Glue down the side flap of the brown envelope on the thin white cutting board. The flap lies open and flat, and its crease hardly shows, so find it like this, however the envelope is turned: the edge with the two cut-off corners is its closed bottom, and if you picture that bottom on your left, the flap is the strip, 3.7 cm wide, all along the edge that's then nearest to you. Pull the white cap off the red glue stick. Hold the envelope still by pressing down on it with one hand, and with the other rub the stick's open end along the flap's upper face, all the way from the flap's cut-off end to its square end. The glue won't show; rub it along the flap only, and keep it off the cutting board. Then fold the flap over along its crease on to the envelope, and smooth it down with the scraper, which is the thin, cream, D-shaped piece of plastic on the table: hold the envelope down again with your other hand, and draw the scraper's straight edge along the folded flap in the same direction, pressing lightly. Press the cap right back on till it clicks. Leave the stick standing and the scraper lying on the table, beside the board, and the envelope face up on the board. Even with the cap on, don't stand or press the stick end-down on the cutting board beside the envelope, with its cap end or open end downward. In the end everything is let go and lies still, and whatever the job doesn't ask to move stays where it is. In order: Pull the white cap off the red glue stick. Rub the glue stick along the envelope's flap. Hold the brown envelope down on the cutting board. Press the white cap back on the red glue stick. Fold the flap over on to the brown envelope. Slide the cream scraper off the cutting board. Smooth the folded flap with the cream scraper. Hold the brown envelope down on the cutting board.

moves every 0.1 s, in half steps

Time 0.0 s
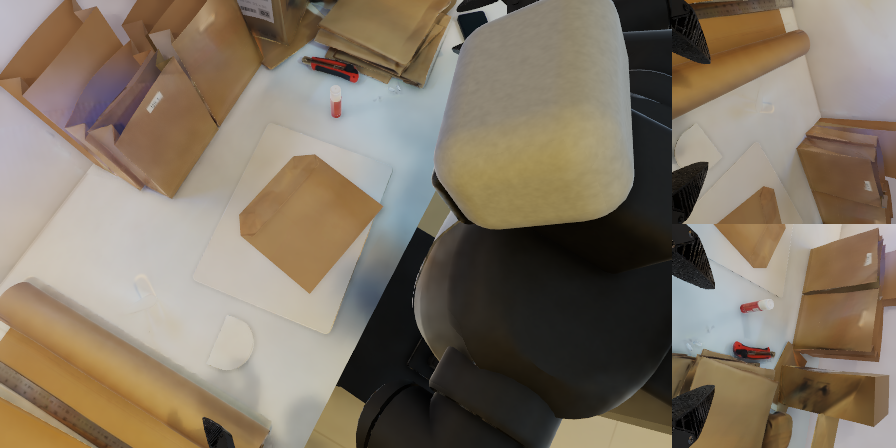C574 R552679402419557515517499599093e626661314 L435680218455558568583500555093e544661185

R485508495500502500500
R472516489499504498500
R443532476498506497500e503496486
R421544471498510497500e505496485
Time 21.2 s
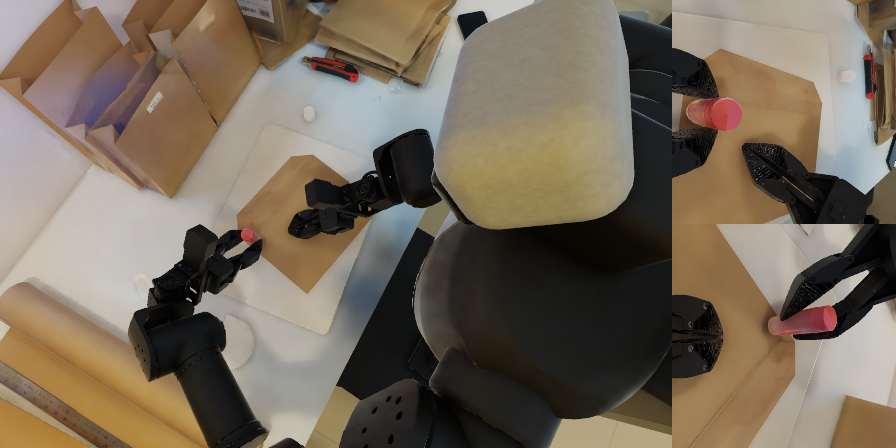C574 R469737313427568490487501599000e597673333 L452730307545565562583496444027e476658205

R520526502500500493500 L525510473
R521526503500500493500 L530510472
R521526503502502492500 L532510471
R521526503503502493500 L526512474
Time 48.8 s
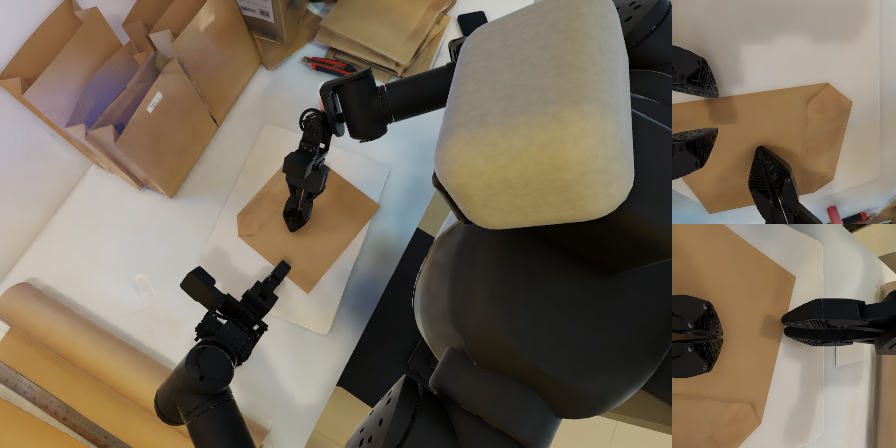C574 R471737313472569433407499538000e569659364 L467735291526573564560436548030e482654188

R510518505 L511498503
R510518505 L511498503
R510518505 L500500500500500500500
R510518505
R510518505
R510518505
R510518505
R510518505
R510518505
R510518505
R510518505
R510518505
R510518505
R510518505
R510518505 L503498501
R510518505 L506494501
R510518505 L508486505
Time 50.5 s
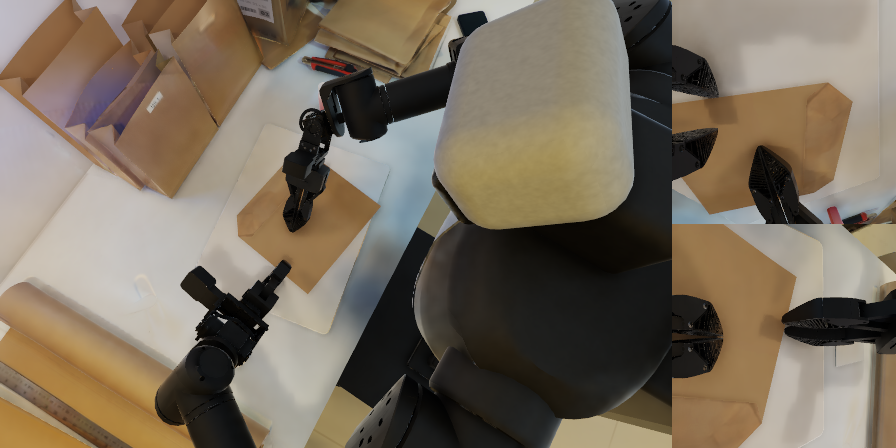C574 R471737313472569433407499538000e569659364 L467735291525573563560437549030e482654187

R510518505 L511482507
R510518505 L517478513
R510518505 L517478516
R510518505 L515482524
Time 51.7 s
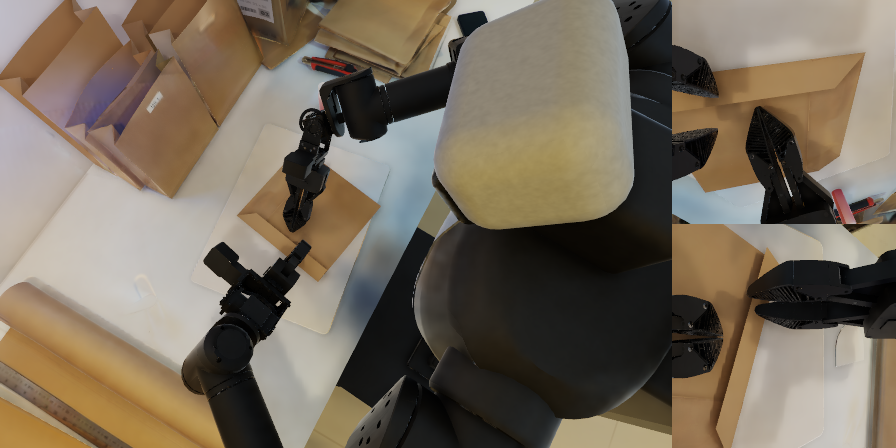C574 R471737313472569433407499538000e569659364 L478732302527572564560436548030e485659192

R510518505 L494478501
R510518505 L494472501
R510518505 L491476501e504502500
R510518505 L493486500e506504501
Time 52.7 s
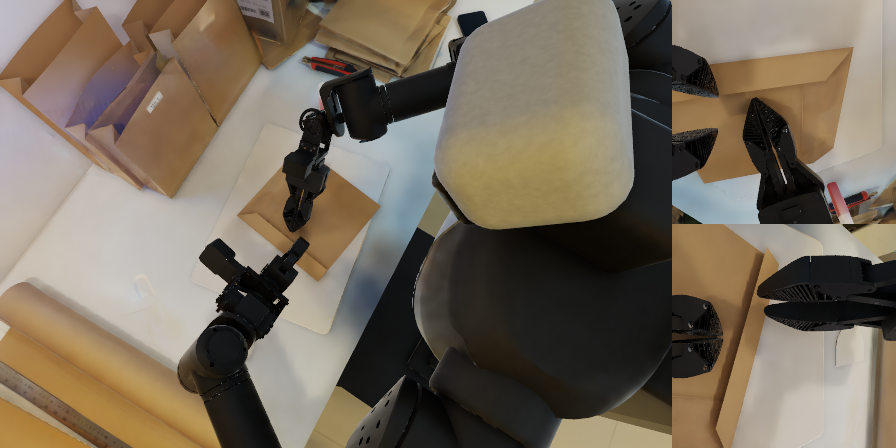C574 R471737313472569433407499538000e569659364 L477727302526573564560436548030e486659191

R510518505
R510518505
R510518505
R509512504 L491490485501500509500
R507506503 L480478472502502518500
R504482507 L460458443503504536500
R503460508 L445440423505504551500
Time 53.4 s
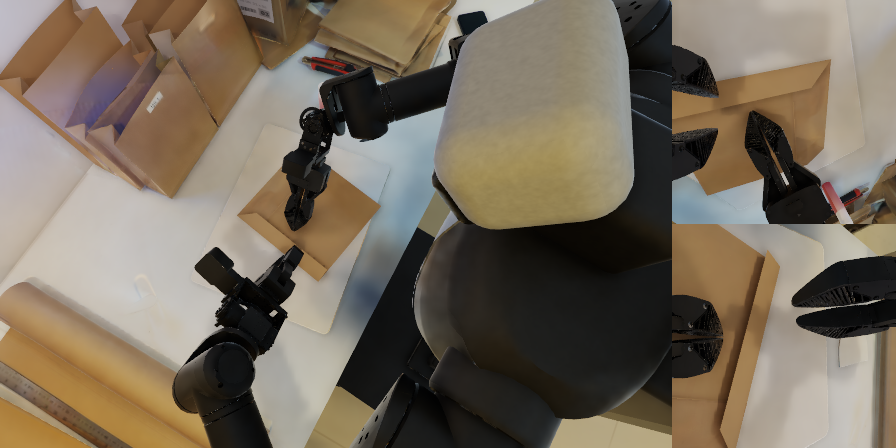C574 R472736314474571434408501538000e570659365 L471721295513575565572448546030e487652181

R498436520 L445434412506506555500
R501426532 L453434412505508553500
R503444536 L457444416503506547500e532392412
R502462527 L464454423503506543500e550414432
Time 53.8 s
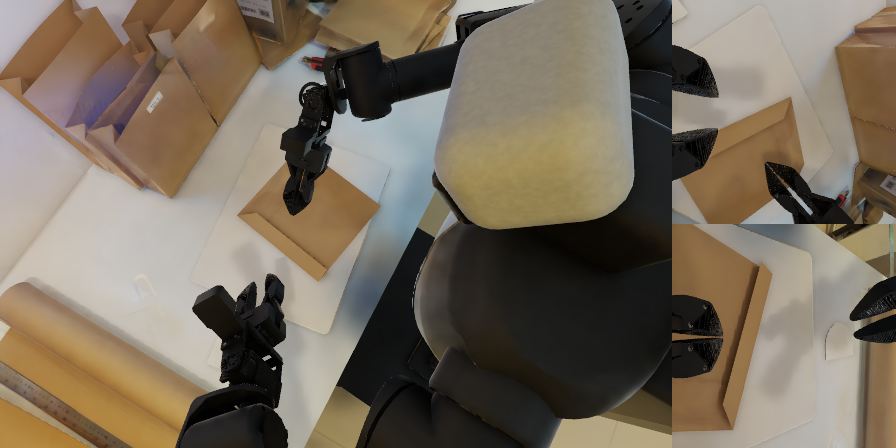C574 R473724320473571434408500538000e573655370 L459708278487571569588477541030e492632161

R503482512 L464472426499510540511
R499494506e505504497 L464486426495514538511
Re503506493 L463506429485526526527
L463524429475536513522
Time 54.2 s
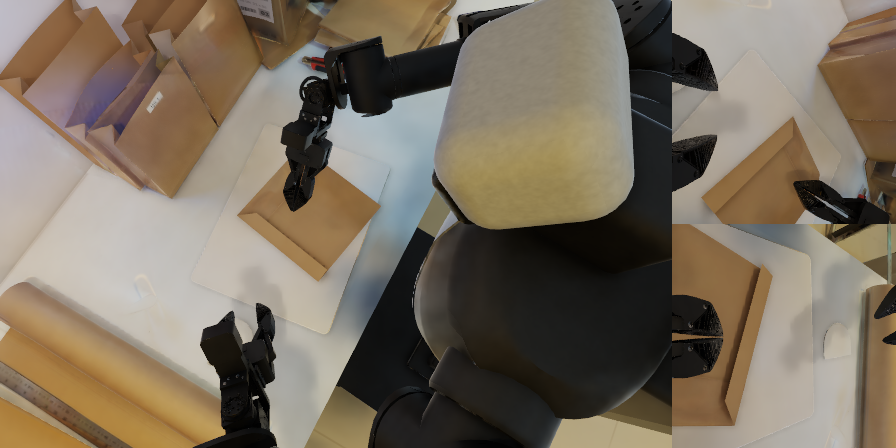C574 R473722321473570434408500538000e573655371 L452707264482572567596499526049e497620155

L452542433466546509533
L458560436457552503523
L459572441454554502530
L460578443456554501521
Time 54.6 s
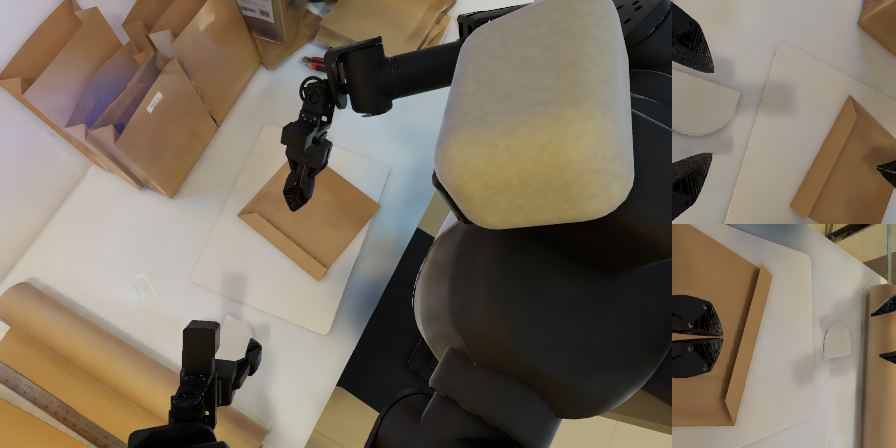C574 R473723321473570434408500538000e573655371 L445717253500586550600504494078e480610161

L470582451462546500514
L476582458469536500506
L491578470481522500500
L496570482490510499500
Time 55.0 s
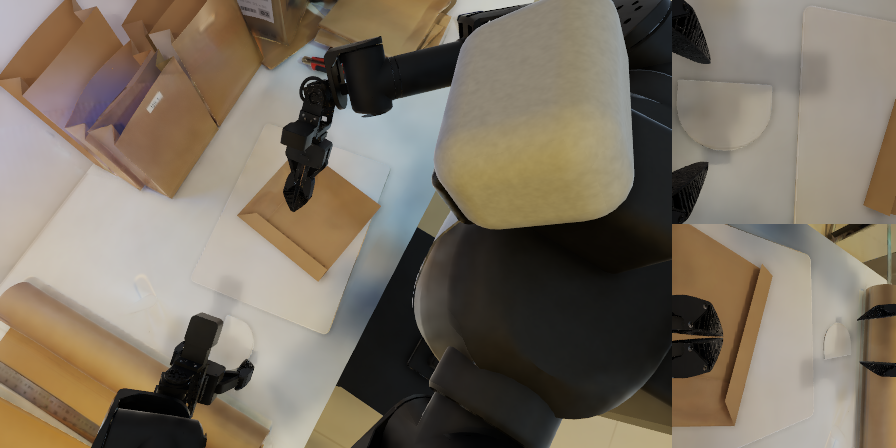C574 R473723321473570434408500538000e573655370 L440734246510595530594500467093e458603181

L501552490
L500534496
L500516500
L500504500
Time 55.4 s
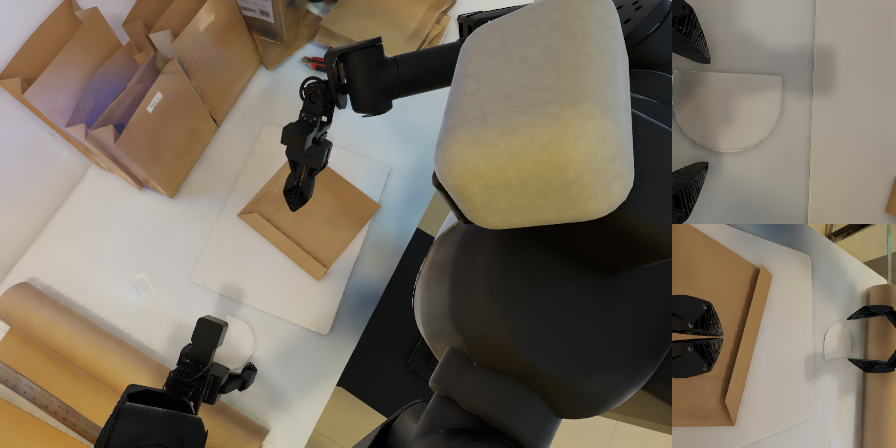C574 R473723321473570434408500538000e573655370 L441740244511595529594499466093e455605186

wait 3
L498500504
L499502506
L501504506
L503506505
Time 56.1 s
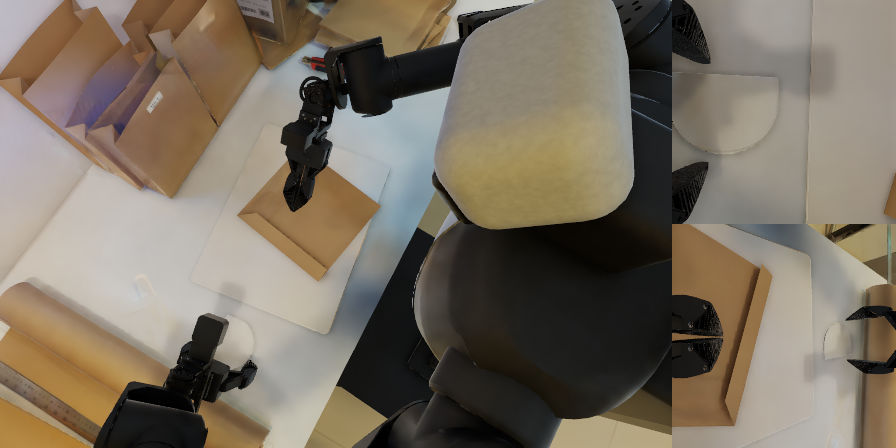C574 R473723321473570434408500538000e573655370 L441741246511595529594500466093e455605187

L503504505
L503504505
L503506505500498500500
L502506503
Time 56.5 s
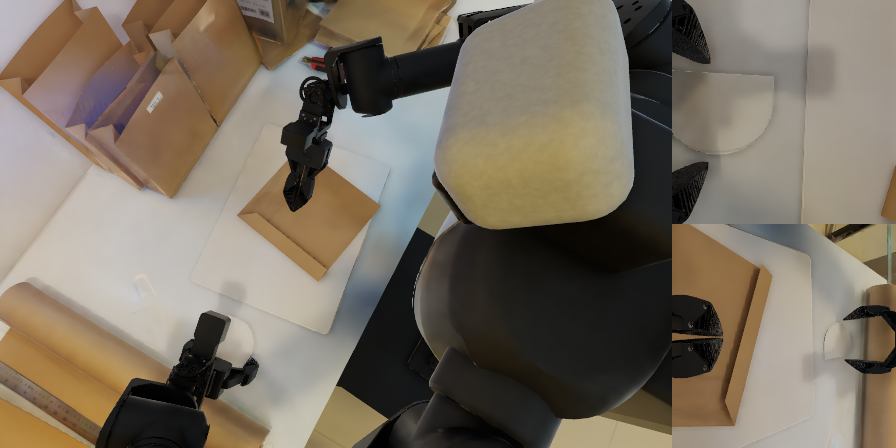C574 R473723321473570434408500538000e573655370 L441741247511595529594500467093e454606188

L500506500
L499508498
L500508500
L500508500
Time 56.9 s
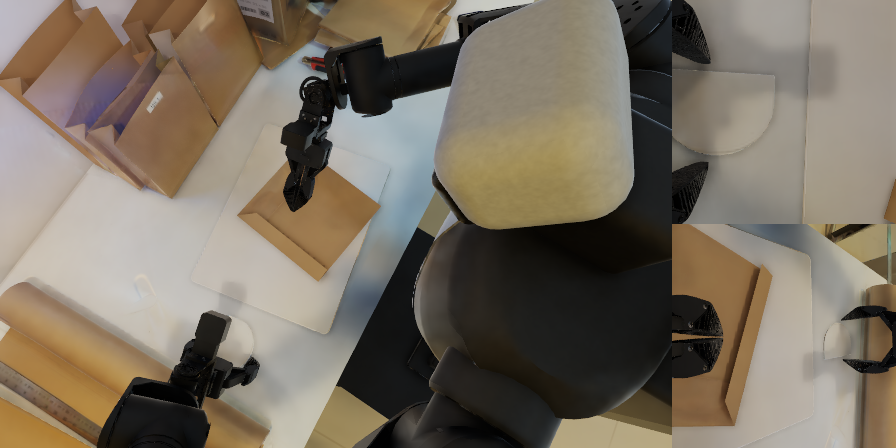C574 R473723321473570434408500538000e573655370 L441743247510595529594500467093e454607189

L500508500
L502508499
L500508500
L500508500
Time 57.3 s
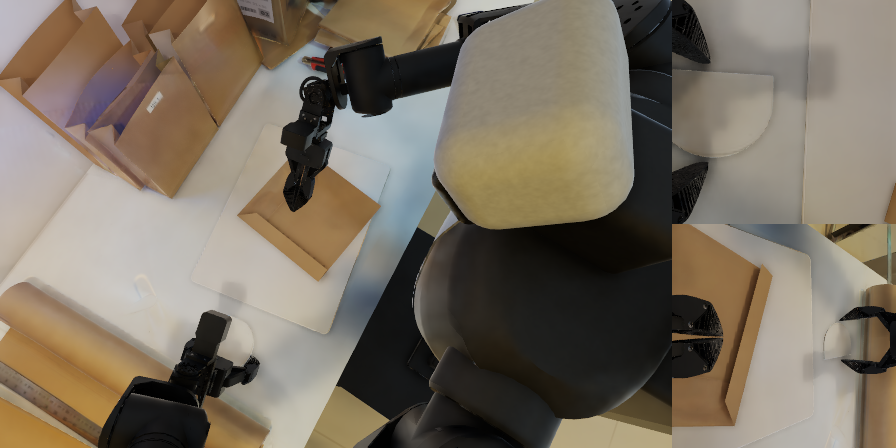C574 R473723321473570434408500538000e573655370 L441743247511595530594500467093e454607190

L500500500
L500500500
hold
hold
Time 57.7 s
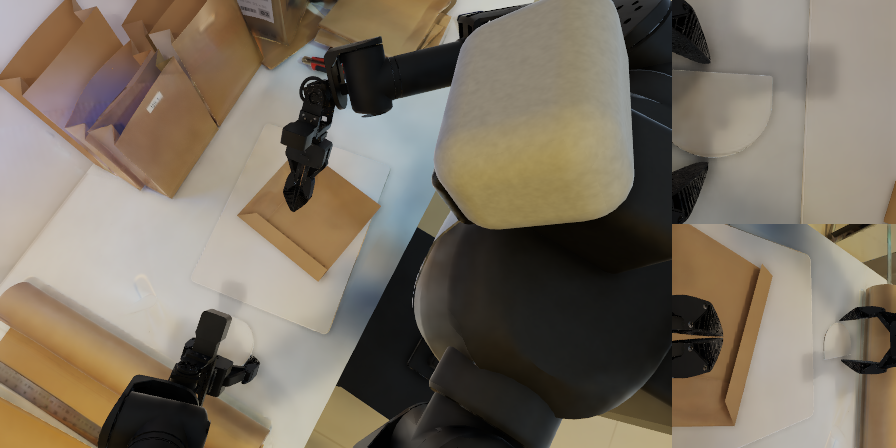C574 R473723321473570434408500538000e573655370 L441743248510595529594500467093e454607190

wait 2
L502500503
L503504505
L503506508
L504508507
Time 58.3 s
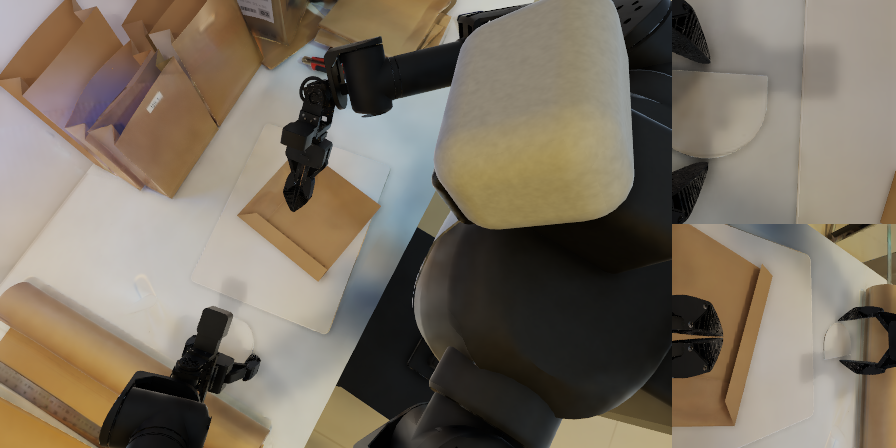C574 R473723321473570434408500538000e573655370 L441744249511595529594500467093e453607191

L503510505
L506508501
L508506502
L509518499e498510508
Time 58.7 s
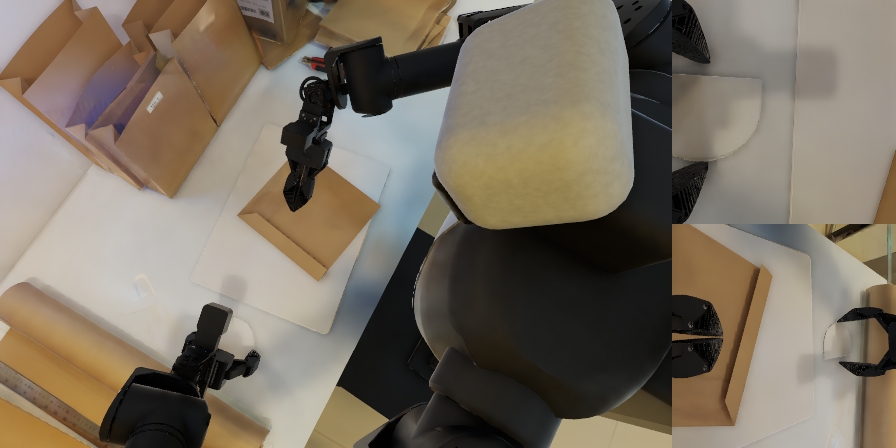C574 R473723321473570434408500538000e573655370 L441743251510595530594500467093e453607191

L507512496500500500476
L505506490500500500476
L503512486498500501479
L502516477497500502487e500508500
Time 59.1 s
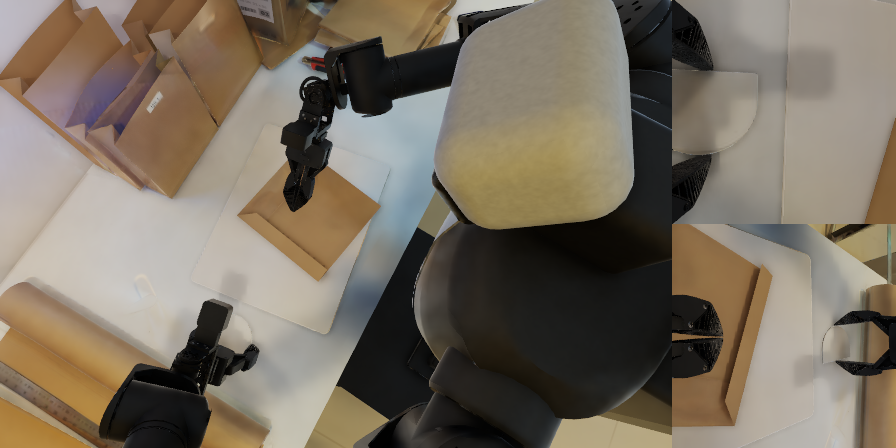C574 R473723321473570434408500538000e573655370 L441742253510595531594501467082e453607192

L506518475496500500487e500508500
L506516480497498499487
L507522477e500512504
L507514481
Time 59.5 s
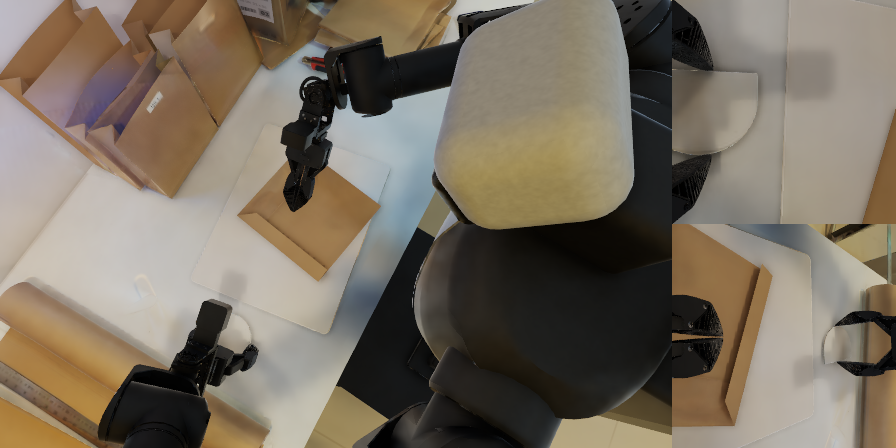C574 R473723321473570434408500538000e573655370 L441741253510594531594501467082e453607191

L509526476e499512506
L508522483
L500500500500500500490
L500500500
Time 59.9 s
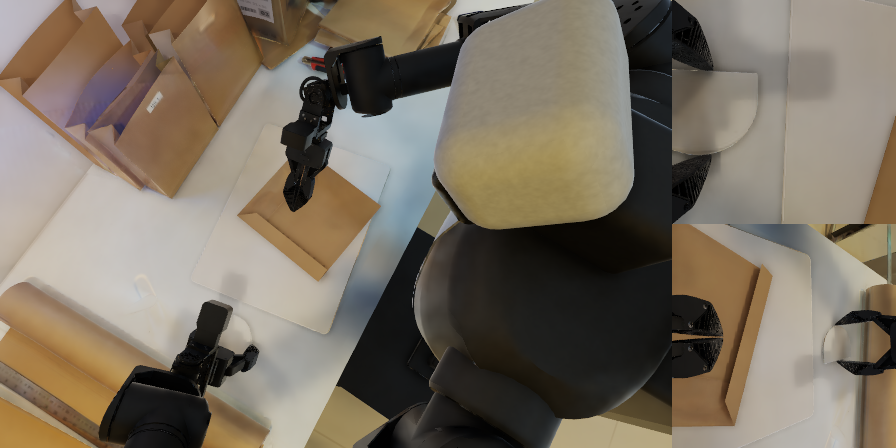C574 R473723321473570434408500538000e573655370 L441742253510594531595501467082e453607191

L497502499
hold
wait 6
L501498497
L501494494
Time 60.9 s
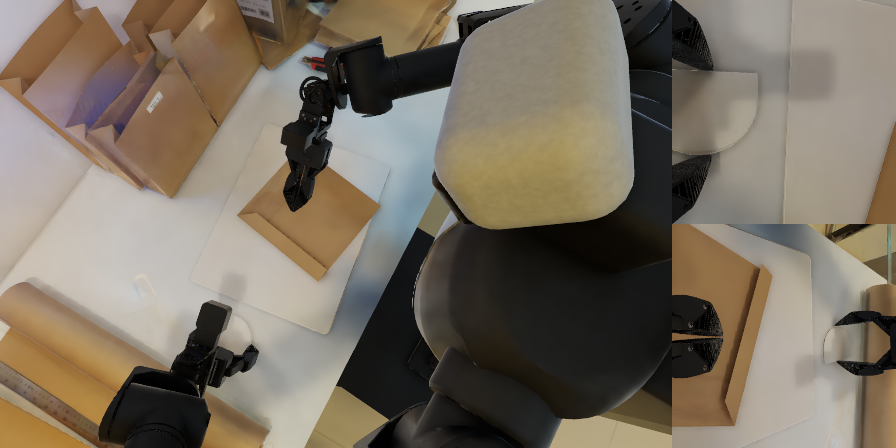C574 R473723321473570434408500538000e573655370 L441742252510594531595501468082e453607190

L510490489
L519488481
L537488472498502501490
L549488470498504501490
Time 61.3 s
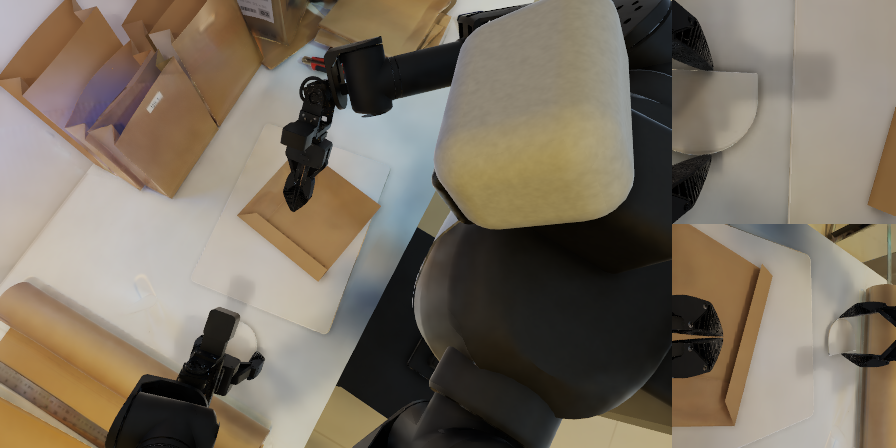C574 R473723321473570434408500538000e573655370 L446739248510595531594501466082e456605185

L567492468499506498490
L574496464500506500490
L582500461499506498490
L585500462499506498490
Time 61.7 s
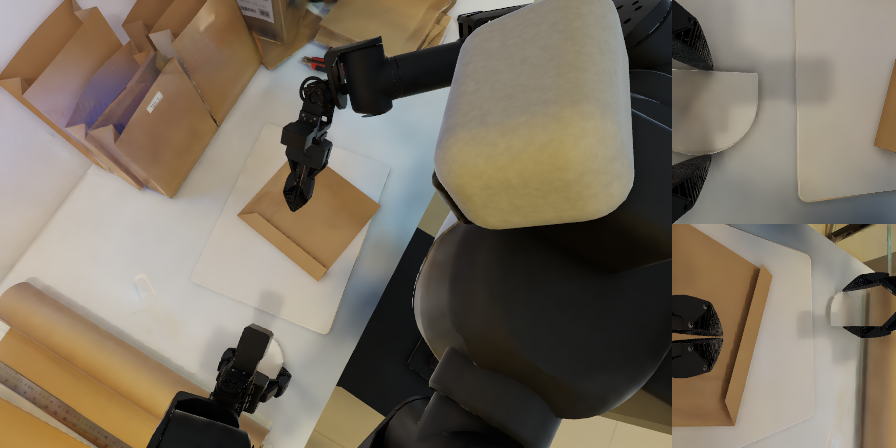C574 R473723321473570434408500538000e573655370 L461739241511595529592501461082e463606175

L583498463499506498490e558518438
L586498464499506498490e573526431
L587500465501504497490
L588500467501504497490
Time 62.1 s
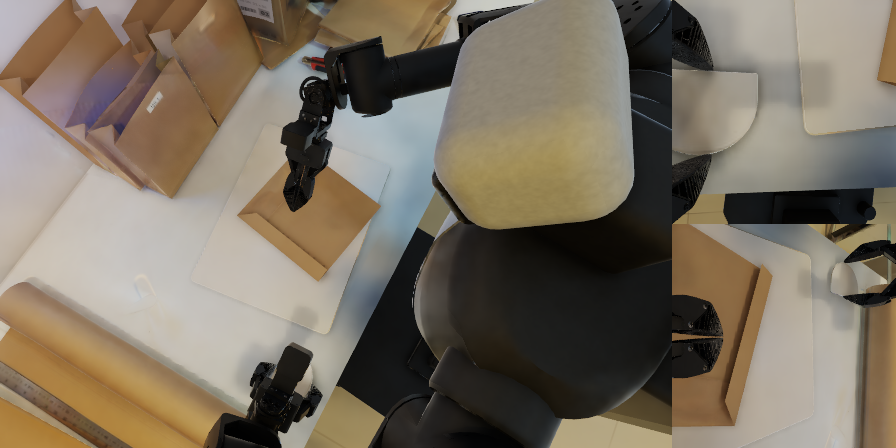C574 R473723321473570434408500538000e573655370 L477739233513595527590501456082e478610163

L582500468501504497490
L582500468501504497490e576510460
L561502474
L551504480499502498490
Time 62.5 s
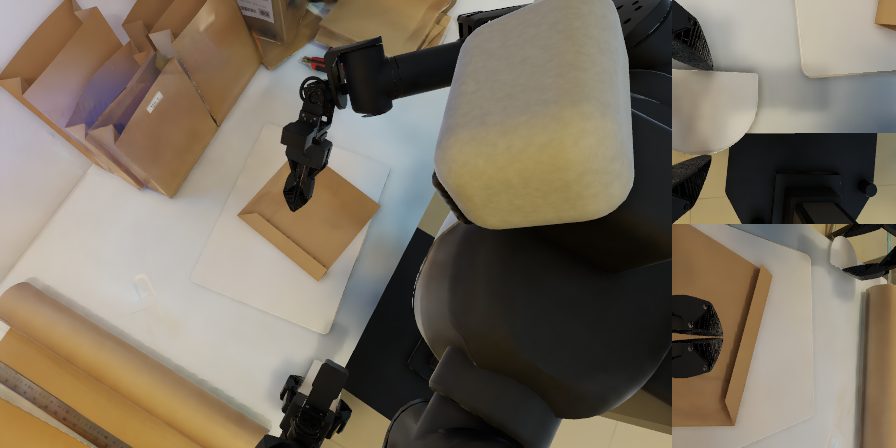C574 R473723321473570434408500538000e573655370 L491739227514595527588500453082e491612155

L527506490
L517506494
L508504497
L502502499
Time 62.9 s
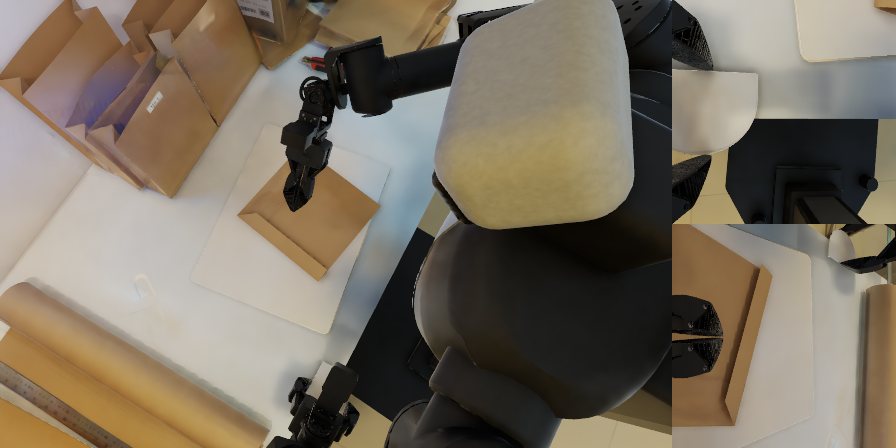C574 R473723321473570434408500538000e573655370 L494740226515595527588500452082e491612155

hold
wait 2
L498502501
L498506501
L498508501
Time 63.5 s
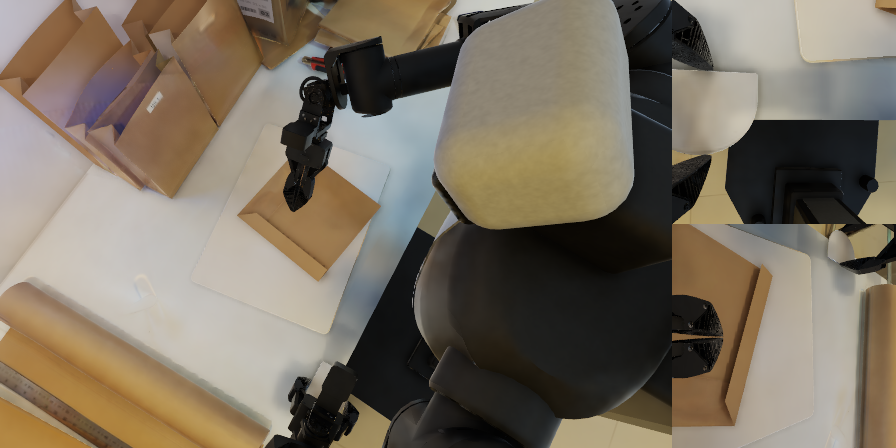C574 R473723321473570434408500538000e573655370 L494741226515595527588500452082e490612156

L498510501
L498506501500500500514
L498502501500500500511
L500500500500500500509
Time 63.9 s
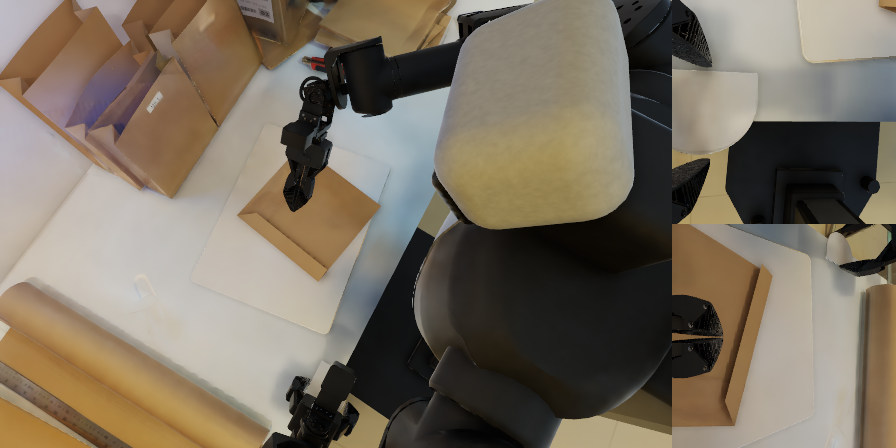C574 R473723321473570434408500538000e573655370 L493742226515595527588500452088e488613157

L500498500500500500505
L500484500
L500468500501500502500
L498450501507504515500
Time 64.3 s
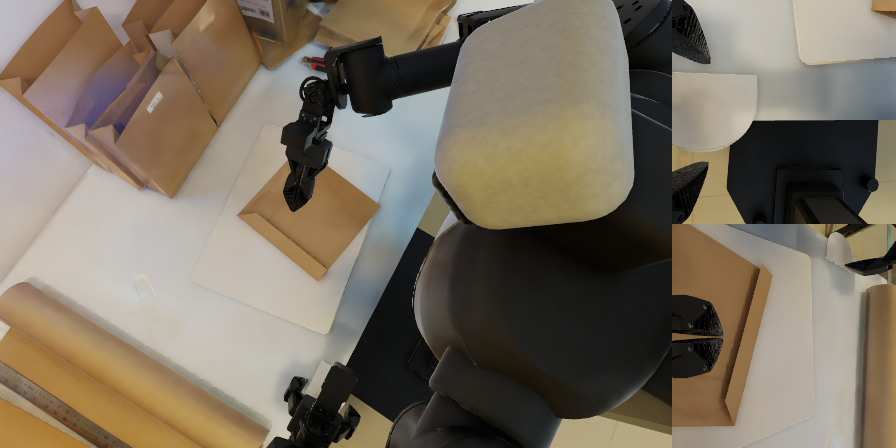C574 R473723321473570434408500538000e573655370 L492738226512595527587503451092e495610154

L497438499511508526500
L506432494517512539500
L501432490522514550500
L515442482523514552495
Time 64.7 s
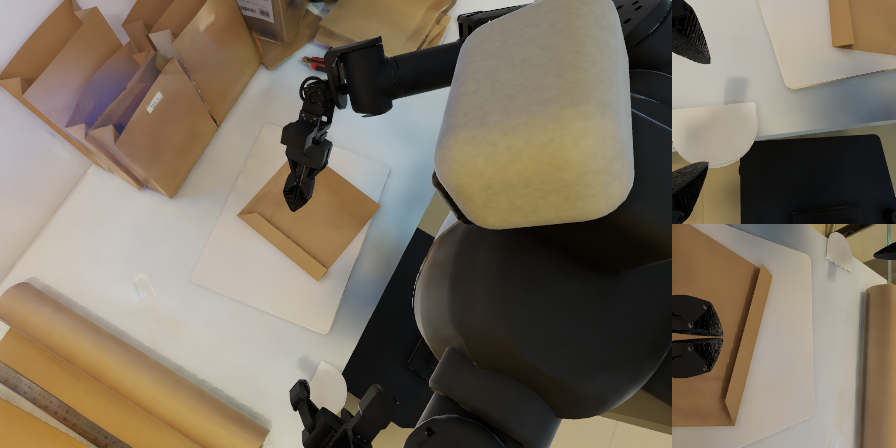C574 R473723321473570434408500538000e573655370 L490724227483589542574539445092e515600148

L517452478524514554495
L537482465524508546484
L548508456525502541486e562520502
L561536450529498536479e572564502
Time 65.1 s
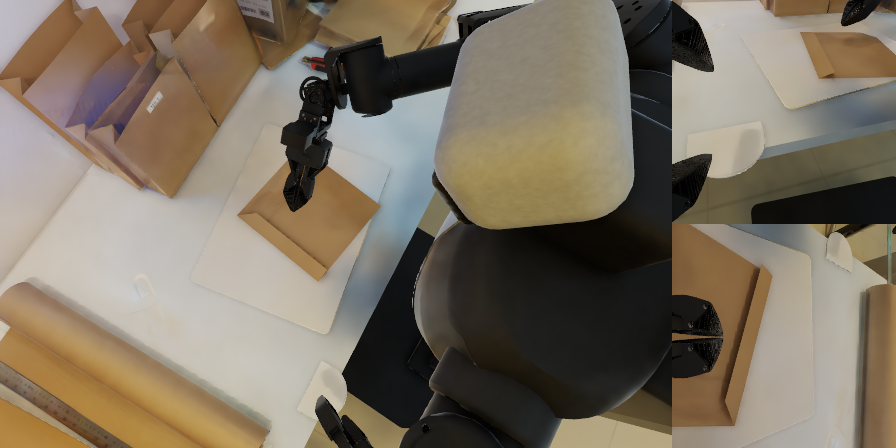C574 R473723321473570434408500538000e573655370 L495719221456567560549574454077e528598149

L566552450533494534485
L555562459533494534478
L541564472535494535484
L517560489534494536483
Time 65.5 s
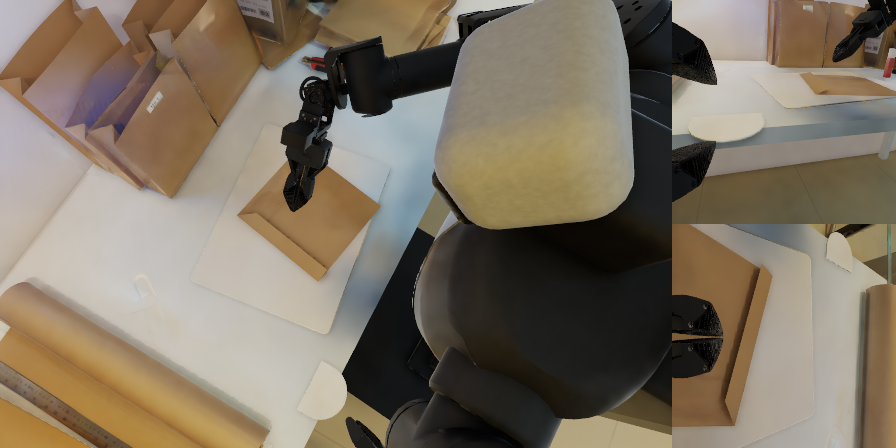C574 R473723321473570434408500538000e573655370 L504727214441538571531592476057e541618153

L499560503530492533490
L488544512522494524494
L488532512514498515500
L494516506507500507500
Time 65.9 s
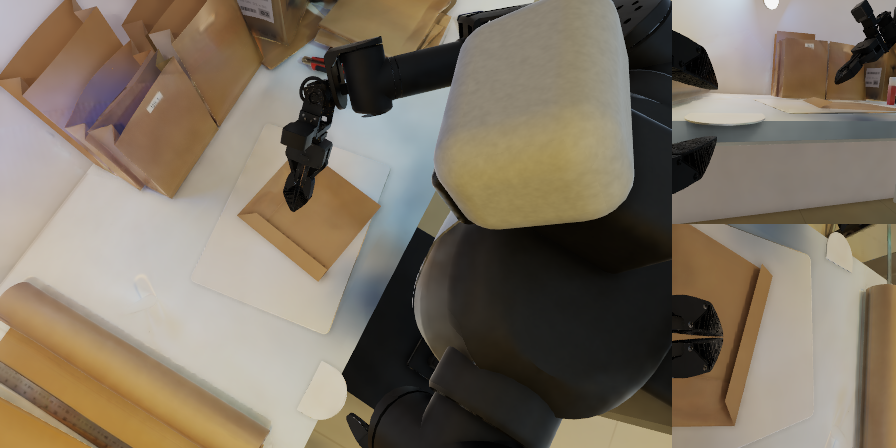C574 R473723321473570434408500538000e573655370 L503736215434513574512599493047e545641164

L499508503
hold
hold
hold
L497500507
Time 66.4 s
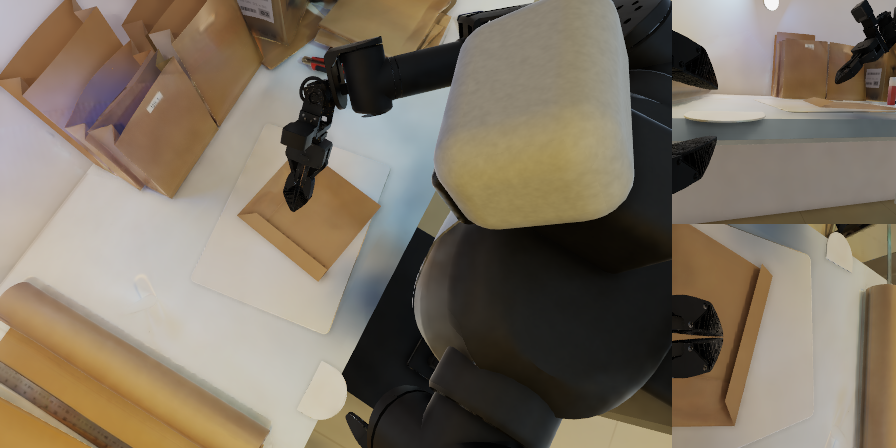C574 R473723321473570434408500538000e573655370 L502737215434513574512599494047e544642165

L492500510
L480500517
L470502523
L464500525
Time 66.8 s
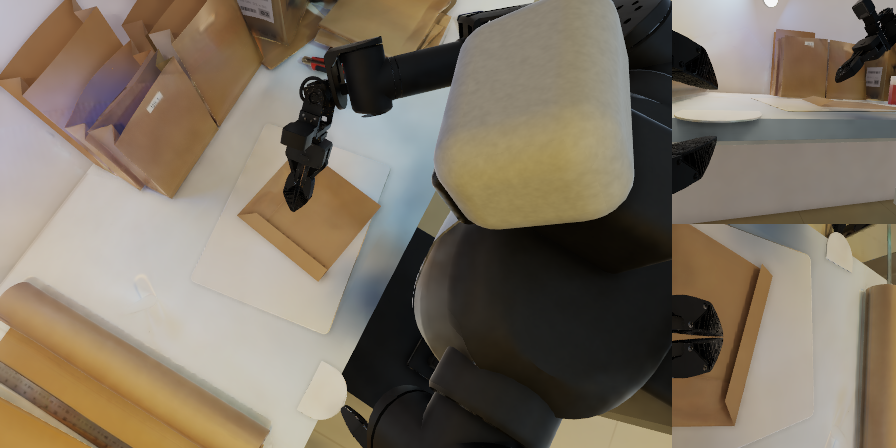C574 R473723321473570434408500538000e573655370 L499737219434513574513599494047e544643165

L465500524
L474500516
L480498510
L488500503500498500460
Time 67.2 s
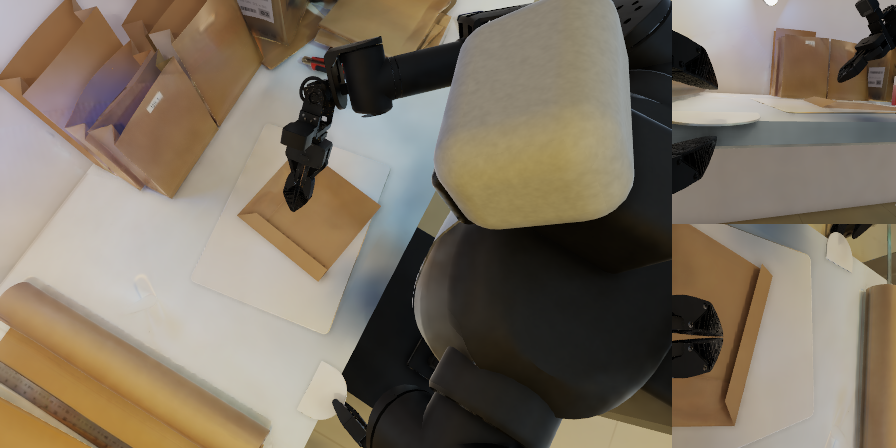C574 R473723321473570434408500538000e573655370 L496737222434513574513599494042e543643165

L491498501500498500460
L496498500500500500463
L497498499500500500481
L496500498498500501495
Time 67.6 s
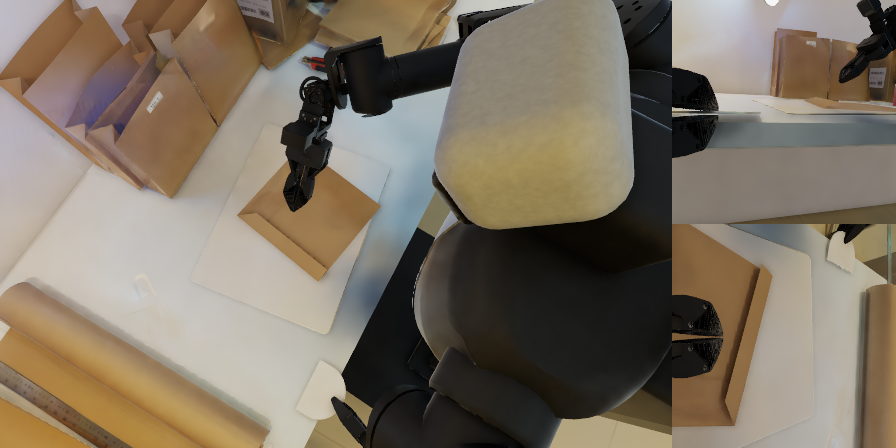C574 R473723321473570434408500538000e573655370 L495737223434513574513599494002e542643165

hold
hold
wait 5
L500486500
L500472500
